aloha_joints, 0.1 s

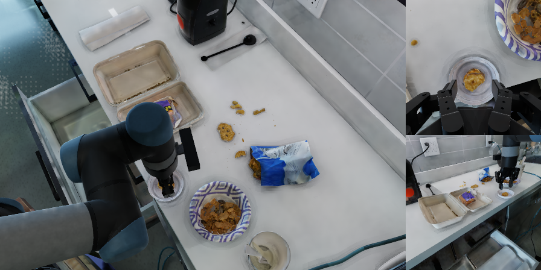R joints -207 -96 128 -122 -90 9, 407 -57 60, 0 0 -100, -58 -82 0, 52. Camera 265 -299 815, 35 30 -89, 65 -76 0
[-3.610, -1.672, 2.231, -2.128, -1.574, 0.149, 0.61]

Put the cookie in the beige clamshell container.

[-3.610, -1.695, 2.207, -2.082, -1.574, 0.104, 0.82]
